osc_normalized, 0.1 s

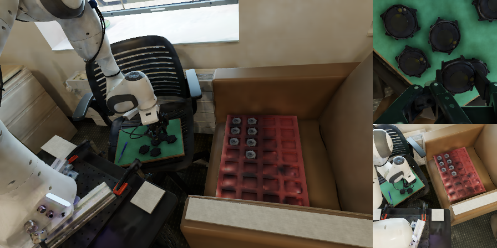R 456 28 -197, 2 -1 -100, 100 -7 2, 46. Camera 21 -546 545, 52 48 -71, 52 -83 -19

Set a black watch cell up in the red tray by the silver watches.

[0.019, -0.086, 0.000, 0.000, 0.000, 0.033, 0.86]
